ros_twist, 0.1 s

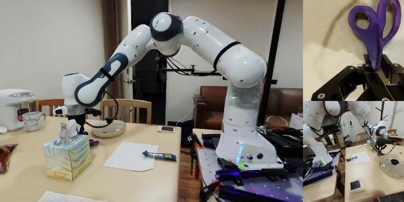R 688 -6 23, 0 0 -100, -88 48 0, 23. Camera 233 599 408, 17 -96 -23, -99 -17 1

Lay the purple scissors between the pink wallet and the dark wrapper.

twist: {linear: {x: -0.032, y: -0.038, z: 0.131}, angular: {x: -0.01, y: -0.01, z: 0.11}}
gripper: {position: 0.000}
